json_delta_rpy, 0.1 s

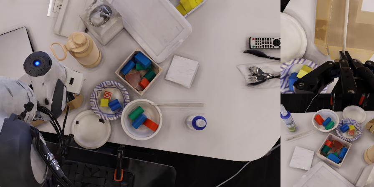R 394 125 101, -10 1 -99, 76 64 -7, 4. Camera 338 -153 1177, 8 1 -100, 17 -98 0

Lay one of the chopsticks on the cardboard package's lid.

{"arm": {"position": {"x": -1.8, "y": 14.2, "z": -0.6}, "rotation": {"roll": -0.1, "pitch": -0.7, "yaw": -0.6}, "grip": 0.00}}
